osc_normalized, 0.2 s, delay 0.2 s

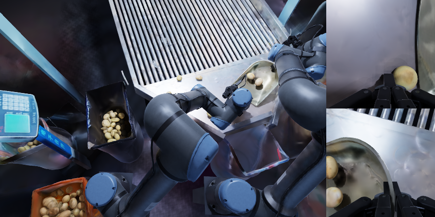R 664 -558 95, 26 22 -94, 61 -80 -2, 7. L 447 -382 18, 28 -33 -90, 58 -69 44, 1. Camera -17 18 1014, 40 2 -92, 4 -100 0

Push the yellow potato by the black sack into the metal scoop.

[-0.002, 0.002, -0.001, -0.003, 0.003, -0.002, 1.00, 0.032, -0.037, -0.001, 0.000, 0.000, 0.000, 1.00]
